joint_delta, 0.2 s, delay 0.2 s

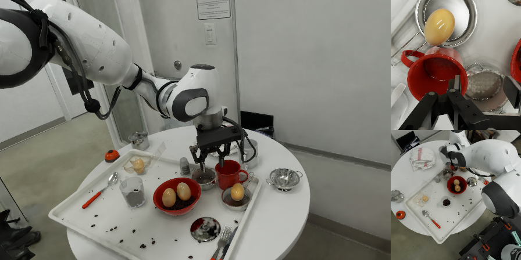R joints -8 54 -6 -79 9 134 -66, 710 -150 121, 1 2 -100, -76 65 1, 54. Camera 154 -534 620, 70 54 -46, 55 -82 -13

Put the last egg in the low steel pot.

R548426500404475515507499
